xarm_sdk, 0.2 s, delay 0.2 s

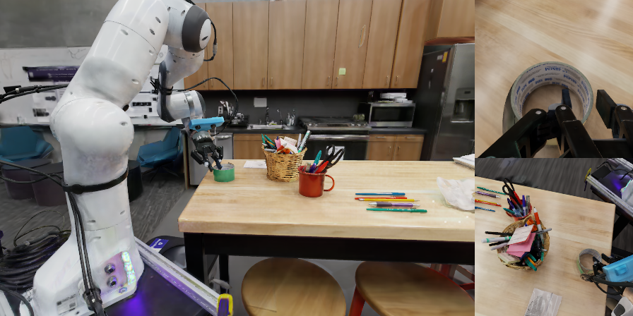R 443 86 49, -27 -74 -62, -93 36 -2, 33. Camera -191 -515 323, 76 59 -26, 61 -79 -1
arm.set_servo_cartesian([443.0, 86.2, 49.1, -178.3, -51.8, -112.4])
arm.set_gripper_position(320)

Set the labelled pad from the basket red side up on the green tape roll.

arm.set_servo_cartesian([480.0, 74.1, 100.4, -162.6, -44.0, -131.1])
arm.set_gripper_position(239)
